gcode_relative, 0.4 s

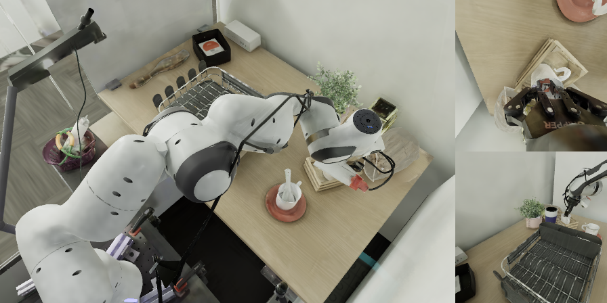R 755 -238 274, 23 3 -97, -11 99 0, 29. Camera 134 -315 1168, 38 37 -85, 70 -72 0

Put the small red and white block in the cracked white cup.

G91 G1 X0.6 Y0.1 Z-0.4 A0.0 B0.0 C0.0 S43.6
